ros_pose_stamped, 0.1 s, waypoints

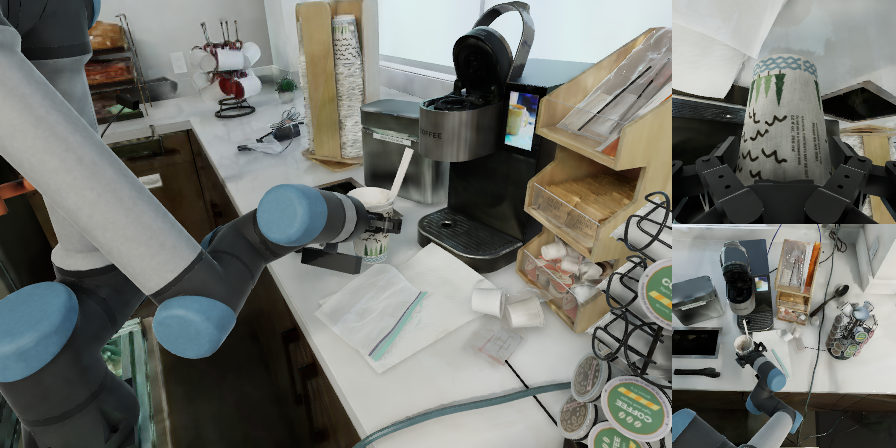R 526 51 114, 68 54 -49, -62 78 0, 80. Camera 208 -551 488, 34 81 -48, 90 -42 -8
pose: {position: {x: 0.5263, y: 0.0507, z: 0.1140}, orientation: {x: -0.285, y: 0.816, z: 0.167, w: 0.475}}
gripper: {position: 0.0797}

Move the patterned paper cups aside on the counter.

pose: {position: {x: 0.5291, y: 0.1065, z: 0.1093}, orientation: {x: -0.336, y: 0.791, z: 0.201, w: 0.470}}
gripper: {position: 0.0796}
